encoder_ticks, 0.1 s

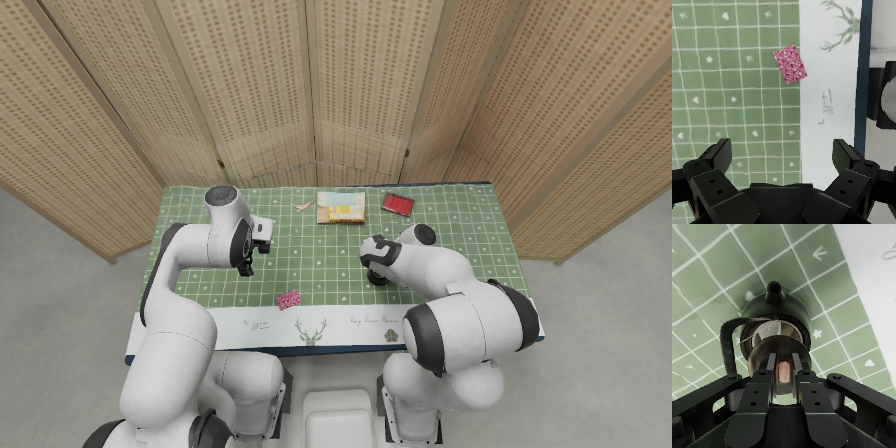R joints -8 -5 20 -159 40 159 48, 393 -168 114, 10 23 -97, -88 48 2, 11. L joints 0 -41 0 -154 0 112 44, 323 251 317, -2 0 -100, -100 -1 2, 85. Camera -87 -7 1261, 49 1 -87, 3 -100 0
1960,1993,2276,233,2507,3859,2598,11,2049,1579,2049,298,2051,3317,2551,85

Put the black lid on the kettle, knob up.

1970,2002,2277,236,2557,3882,2569,0,2049,1579,2049,298,2051,3317,2551,85
